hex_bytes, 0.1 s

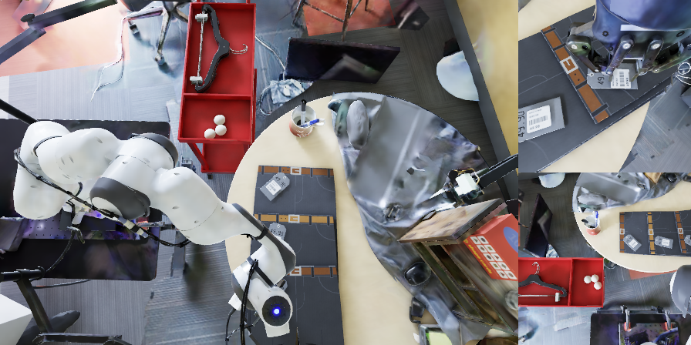R 31 1155 -133, -3 100 -1, -57 -2 -82, 39. Camera 1197, 0 97 24, 100 0 0

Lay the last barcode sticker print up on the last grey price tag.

800800800803802808AD6
